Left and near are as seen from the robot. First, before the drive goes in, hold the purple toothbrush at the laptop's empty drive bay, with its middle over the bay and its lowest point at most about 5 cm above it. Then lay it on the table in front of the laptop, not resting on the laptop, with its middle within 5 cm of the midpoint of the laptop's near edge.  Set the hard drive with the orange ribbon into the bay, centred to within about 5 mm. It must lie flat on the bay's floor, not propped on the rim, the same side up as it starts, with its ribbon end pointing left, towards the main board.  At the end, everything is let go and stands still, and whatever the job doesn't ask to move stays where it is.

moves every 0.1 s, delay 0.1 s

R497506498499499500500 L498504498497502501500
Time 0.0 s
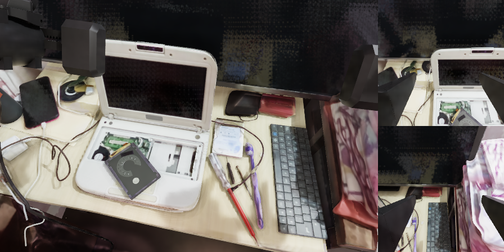C558 R572558302513563576599500483086 L458561324514566574598502480087

R494511495497499500500 L496508495493505501500
R485525490494498501492 L491517489486511504500
R479533487492497502492 L486522485481515506500
R474545482489497502492 L482528480476519509500
R470550480488496502492 L480532478474522511500
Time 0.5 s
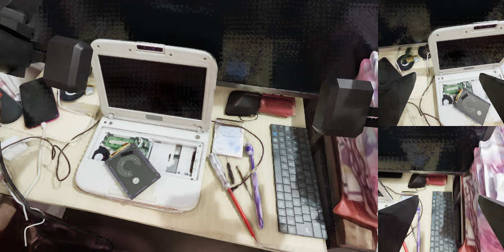C558 R564571297509572569599500488070 L453570318521584551592500462087

R468554478486496501492 L480532478478528513500
R468554478486496501493 L480531479482532512500
R469552479487496501491 L482529480488538511500
R470553478487496501493 L483527481492542509500
R473546481489496501493 L484526483494545507500
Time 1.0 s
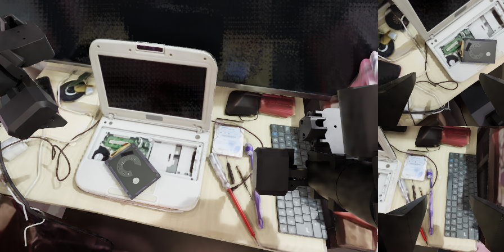C558 R548598285503586550600499496053 L443585307522597511554497416087

R475540484490496501495 L483525483496545507500
R484528489493498500500 L485523485497541507500
R489519493495499500500 L487520487498536506500
R496507498 L491513491499525504500
R499502499 L494508494500516503500
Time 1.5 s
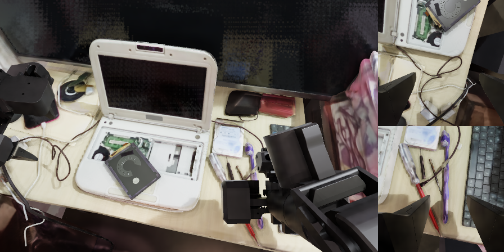C558 R540611279501591540600499500047 L436595300516598493491495401087

L497504498500507502500
hold
hold
hold
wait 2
R500506500498501500473
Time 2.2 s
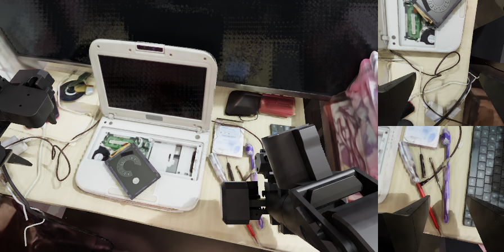C558 R540611279501592540600499500047 L436596299514599492485495401087

R500512499497501501473
R500523498494501501486
R500531497491501501508
R500528497493501501500
R500522499497501501500
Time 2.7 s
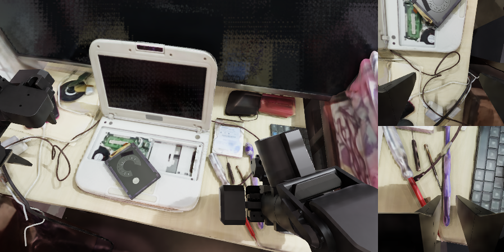C558 R541621278501595531600500497019 L436596299514599492485494401087

R500514500
R500508500
R499504499
hold
R499500500500499500481
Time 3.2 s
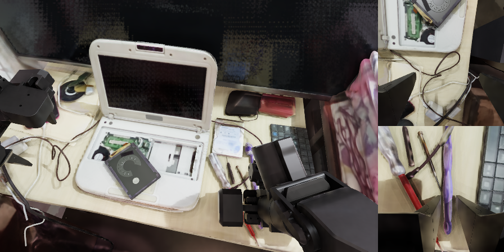C558 R540625278500595530600501497019 L436596299514599492485494401087

R500500500500499500481
R500501499499500500491
R500500500499500500491
R500500500500500500491
hold
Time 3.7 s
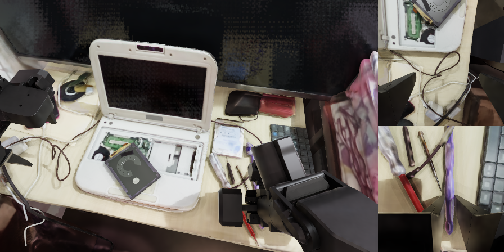C558 R540625278501595530600500497009 L436596299514599492485494401087

hold
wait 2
R500499499
R500497497500501500491
R503496494500505500491
R505496492500509500491
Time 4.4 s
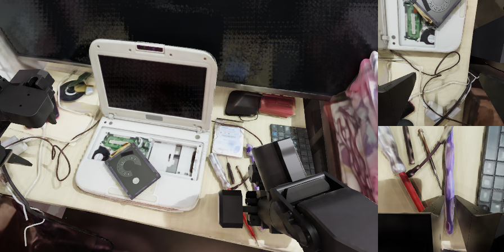C558 R541625276501595530600500495009 L436596299514599492485494401087

R507497493500513500491
R508498494500515501491
R507493493501514501491
R506487492502512500491
R502478494502504499491
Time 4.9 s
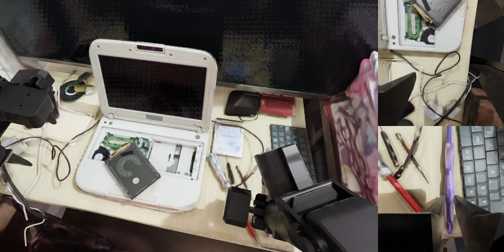C558 R544622272508595529596500472009 L436596299514599492485495401087

R498473497503497499491
R488477505503483499491
R482484512503474499491
R476491518503466499491
R473495522503462500491
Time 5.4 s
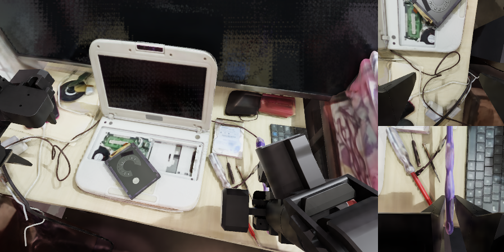C558 R538613276499594535600500502009 L436596299514599493485495401087

R471496524502460500491
R470495525503460500491
R469497526502460500491
R469499527502460500491
R468500528502461500491
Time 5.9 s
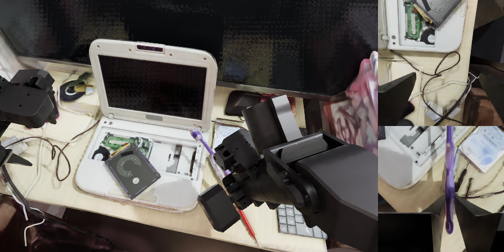C558 R523612288474593527575501567009 L436596299514599493485495401087

R468501528501462500491
R468502528501467500491
R469503527501471500491
R477503519501480500491
R485502513501488500491
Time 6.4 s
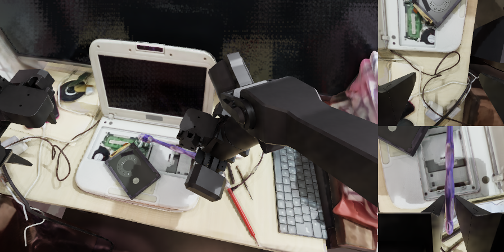C558 R508614301462592511529501596009 L436596299514599493485495401087

R493501506500495500491
R497499503
hold
hold
hold
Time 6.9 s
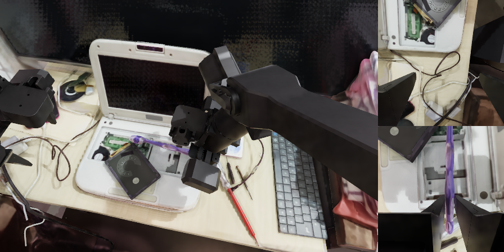C558 R506615302462592509526501597009 L436596299514599493485495401087

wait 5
R495500492
R490500484500499499491
R481501467500498499491
R475502456500498499491
R470502450501498499491
R470501451501498499491
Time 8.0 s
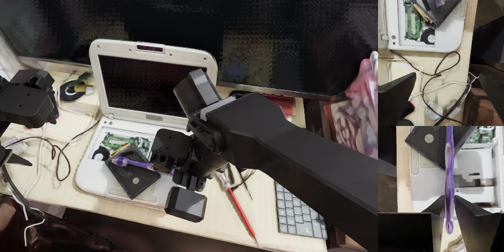C558 R497615286463593508522500598009 L436596299514599493485495401087

R475505459500498498491
R479509467499499497491
R488517482499500495491
R494523492499500494491
R499522500499501496491
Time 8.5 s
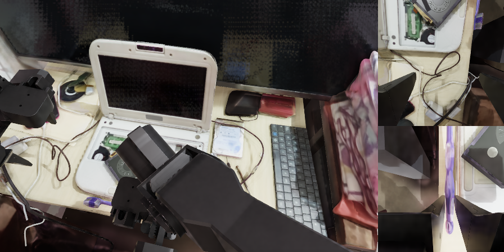C558 R488620272470595508520499598009 L436596299514599493485495401087

R500519500499500497491
R500512500
R501508500
R501504500
R501502499
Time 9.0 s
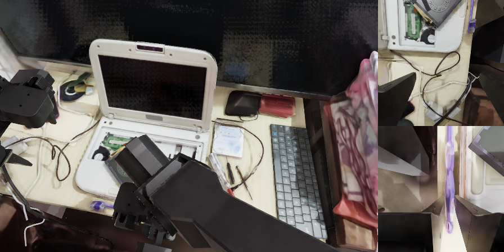C558 R488625272471595507520498598009 L436596299514599493485495401087

R502503499
R501502499
R501502499
R501502499
R501503499
R501502499
hold
R501502499
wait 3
R500502499500500500514
R500502499500501500508
R501502499500501499507
hold
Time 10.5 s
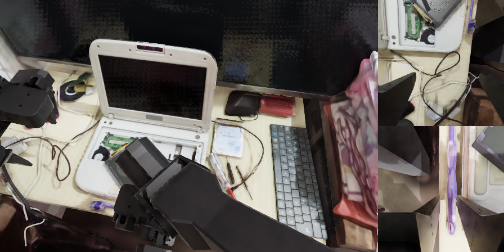C558 R488626272472596507520499598013 L436596299514599493485495401087

hold
hold
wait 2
R500493498
R500487499
R506473499500503501506
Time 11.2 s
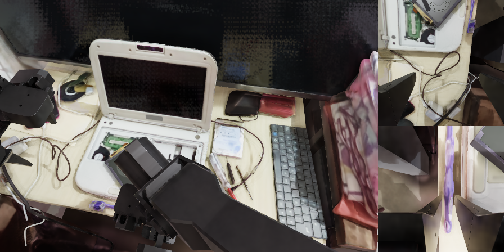C558 R489624271473596507521499598016 L436596299514599493485495401087

R512463499501506503505
R533462498502515505520 L504502499501502500500
R550464498503523507517 L510504499501505501500
R564467498503530509528 L521507498501512502500
R569468498505532509518 L529511498501517504500
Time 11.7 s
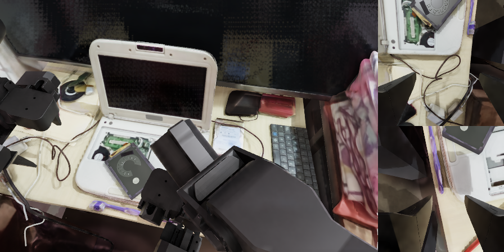C558 R507606271468593519549498587051 L440597299513599492478495402087

R568470498506531508528 L538516497502522505500
R566470498506530507516 L544517496503525506500
R549477498505522505516 L547518496504527505500
R533485498504515504505 L546519496504527505500
R514492499503506502500 L540517497504523504500
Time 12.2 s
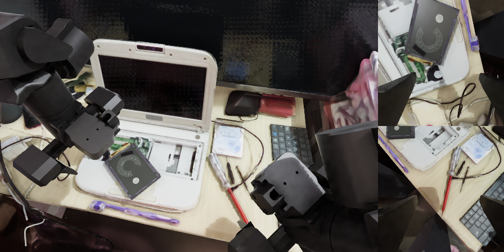C558 R534594270472587541582499558087 L461606297501600495439496421087

R505497500 L535514497504520504500
L524510499503514502500
L516506499502509501500
R500498501 L506503500501504501500
L502501500
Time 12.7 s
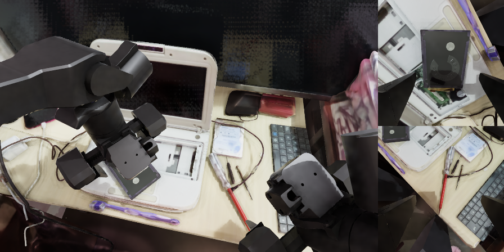C558 R536594270472587542583499556085 L472611296497600499423497436087

hold
hold
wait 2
L502506499499500499500
L503512500
L503519500
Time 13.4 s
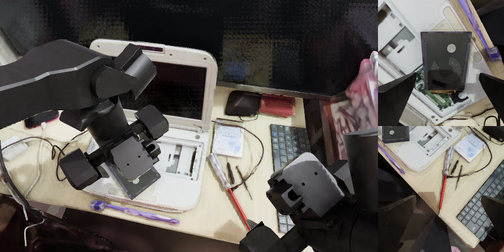C558 R536594270472587542583499556085 L472613297497600498423496436087

L504521500499499499500
L502517500
L501510500
L500504501500500500460
L500501500500500500460
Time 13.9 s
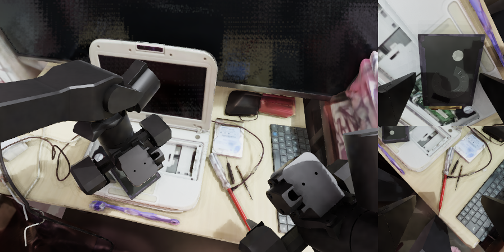C558 R536594270472586542583499556085 L473620297497600497423496436073

L500500500500500500460
L500500500500500500460
L500500500500500500460
L500500500500500500460
hold
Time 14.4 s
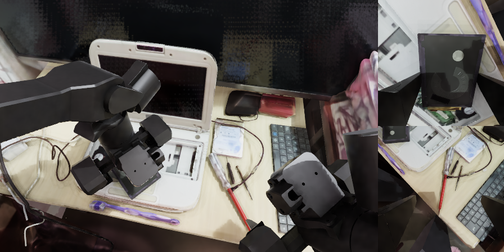C558 R536594270472586542583499556085 L473620297497600498423496436070

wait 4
L501498500
L502495500500498500490
L509494504500491500490
L516493507500484499490
L526495510500474498490
L533498512500468498490
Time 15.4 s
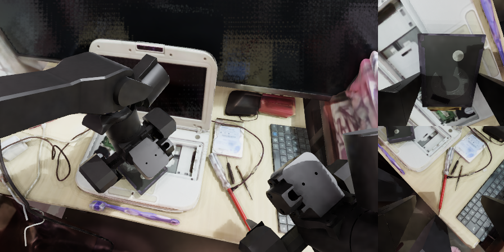C558 R536594270472586542583499556085 L479617299498600497438497422070

L534499513500467498490
L532499513500468498490
L523499509500477499490
L516499506500484499490
L507500502500493499490
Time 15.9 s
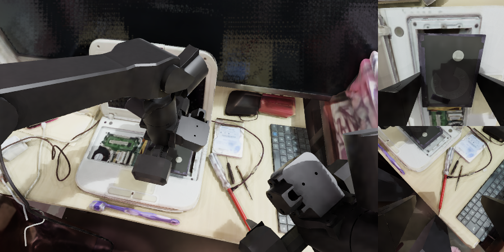C558 R536594270472586542583499556085 L492618304500600498480498402070

L502500500
hold
hold
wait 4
L501503501499500500490
L502506501
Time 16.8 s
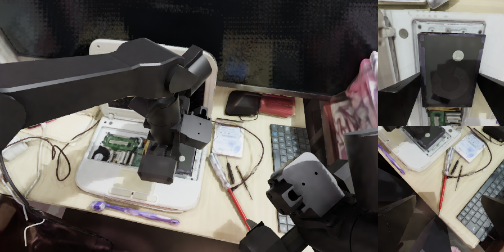C558 R536594270472586542583499556085 L493618304500600498482498402070

L501508501499499499490
L501510501
L500509500
L500507500
L500503500
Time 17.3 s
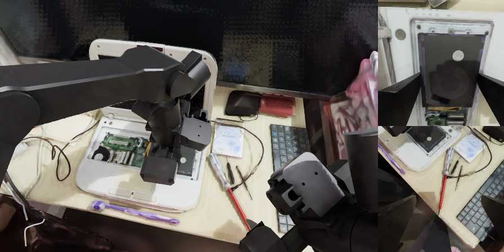C558 R536594270472586542583499556085 L493622305501600497483497402070

hold
hold
hold
hold
L500500500499500500514
L500500501499500500509
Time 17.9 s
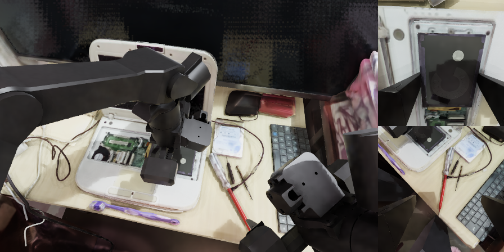C558 R536593270472586542583499556085 L493622305501600497483497402070

L500501500500500500508
hold
hold
hold
hold
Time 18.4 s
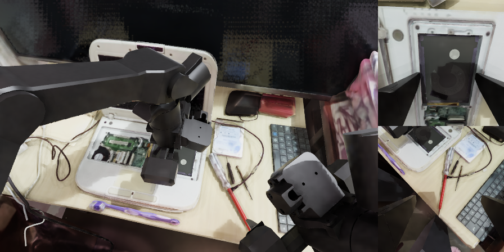C558 R536593270472586542583499556085 L494622304501600496483497402076

L500494499
L499489499
L494476496500501497500
L489465491500501495500
L481459484500501492508
L476458479499501490508
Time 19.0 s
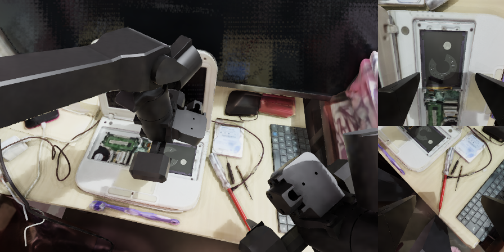C558 R536593270472586542583499556085 L489609301507600496482498402080

L480468482499501492505
L487478487500501494500
L495491494500501497500
L499496498
hold
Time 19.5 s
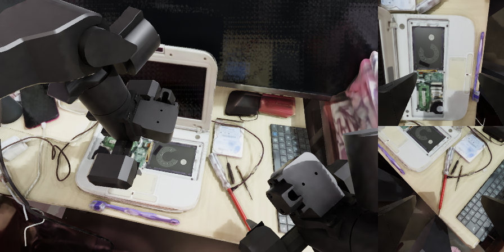C558 R536594270472586542583499556085 L484599296517599496481499402084

hold
hold
hold
hold
hold
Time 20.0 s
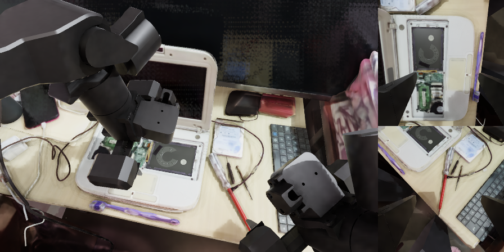C558 R536594270472586542583499556085 L484599296517599496481499402084

hold
hold
hold
hold
hold
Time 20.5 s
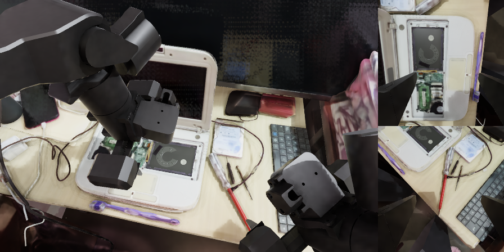C558 R536594270472586542583499556085 L484599296517599496481499402084

hold
hold
hold
hold
hold
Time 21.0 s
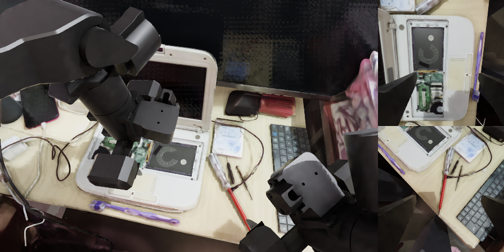C558 R536594270472586542583499556085 L484599296517599496481499402084

done
